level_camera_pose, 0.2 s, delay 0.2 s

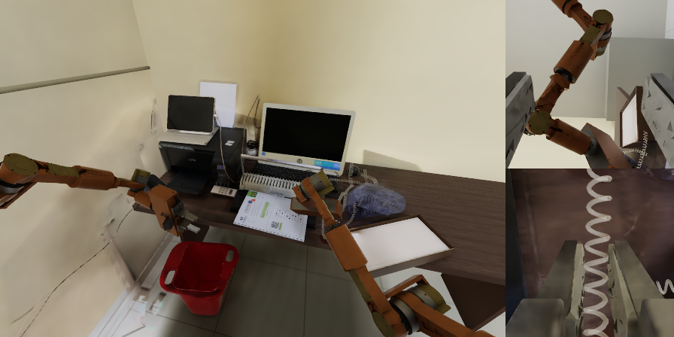R 276 616 586, 50 75 43, 84 -32 -43, 7. L -169 501 437, 86 -4 -51, 3 100 -3, 39. Base. Camera 684, 0 57 82, 100 -1 0
R569654397550575543584468457007 L458625359586496449503600497039 B500500500

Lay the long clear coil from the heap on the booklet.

R548651402525586545597478488000
